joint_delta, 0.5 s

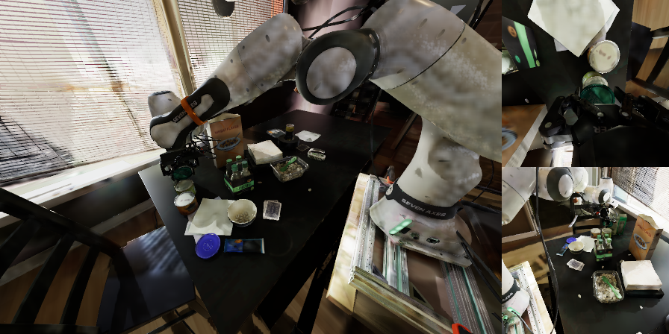R joints 22 60 -3 -62 3 128 40, 748 287 126, 10 4 -99, 33 94 7, 82. Camera 193 497 541, 50 -63 -59, -80 -60 -4

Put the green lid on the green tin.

R502519502506499517501478
